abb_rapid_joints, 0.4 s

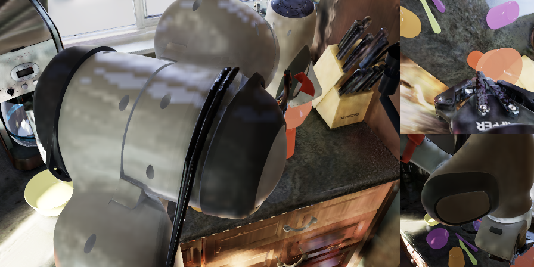R joints -30 -2 -12 -131 3 146 85, 436 -389 173, 22 -16 -96, 73 -62 27, 2. Camera -201 -12 860, 67 -20 -72, -29 -96 0
MoveAbsJ [-29.5,-1.8,-12.5,-131.0,2.8,146.0,85.4], vmax, fine, tool0;
g_MoveTo 1.8;

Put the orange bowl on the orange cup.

MoveAbsJ [-30.1,-1.0,-12.4,-129.3,1.8,144.0,85.8], vmax, fine, tool0;
g_MoveTo 0.0;
